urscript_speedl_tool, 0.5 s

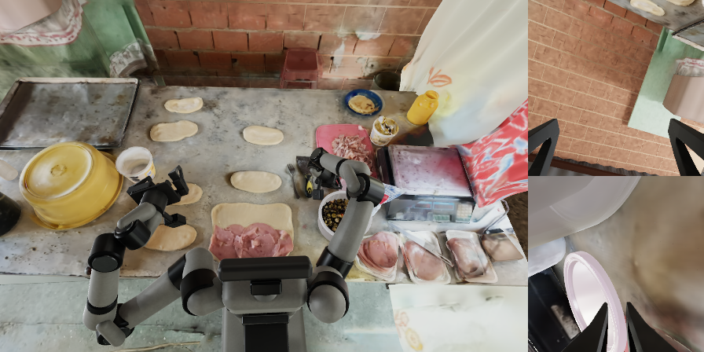R 327 1081 593, 72 67 -20, -56 72 41, 14. L -260 657 395, -4 34 94, -93 33 -16, 89. Camera 1102, 1 86 51, 100 -1 0

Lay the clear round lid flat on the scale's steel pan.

speedl(in_tool([-0.009, -0.014, -0.039, 0.00, 0.00, 0.00]), a=5) # right
rq_move(255) # right
speedl(in_tool([0.000, 0.000, 0.000, 0.00, 0.00, 0.00]), a=5) # left
rq_move(4) # left
